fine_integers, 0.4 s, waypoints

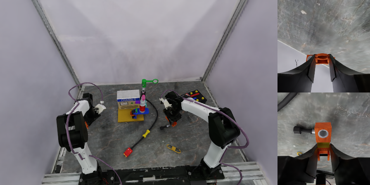R 309 -177 65, 16 8 -98, 44 -90 -1, 28. L 344 417 53, 12 13 -98, -70 -69 -18, 33. Camera -123 67 893, 65 -2 -76, -5 -100 -2
30891,-17719,6494,-30026,-7008,-2684,2800,34360,41651,5268,-27428,11476,-882,3349

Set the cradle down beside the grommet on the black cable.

25225,-14203,7993,-28688,-11155,-2479,0,35912,40005,7523,-27478,6733,-5977,0
